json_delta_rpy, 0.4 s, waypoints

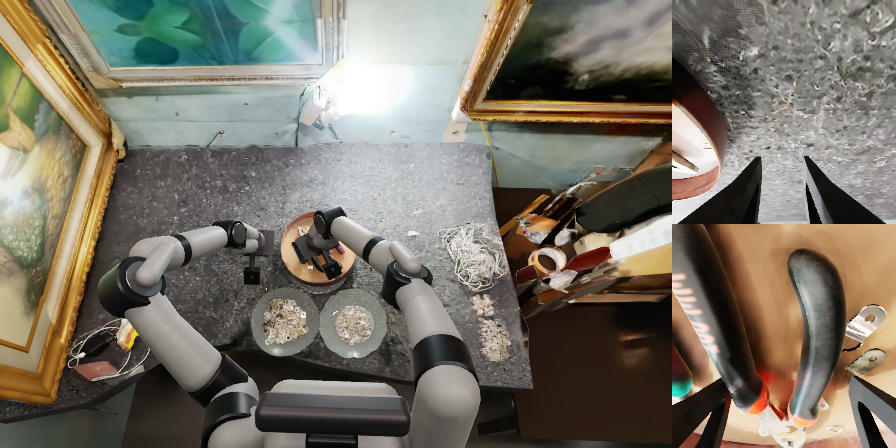R 491 84 18, 19 13 -97, -54 84 1, 72. L 475 231 61, 34 1 -94, -2 100 0, 25. Camera -48 -11 1160, 48 3 -88, 5 -100 0

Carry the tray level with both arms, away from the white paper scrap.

{"right": {"position": {"x": 1.5, "y": -17.6, "z": 45.6}, "rotation": {"roll": 0.0, "pitch": -0.9, "yaw": -6.8}, "grip": 0.30}, "left": {"position": {"x": 6.4, "y": -17.5, "z": -1.2}, "rotation": {"roll": 0.1, "pitch": -0.2, "yaw": 0.2}, "grip": 0.29}}
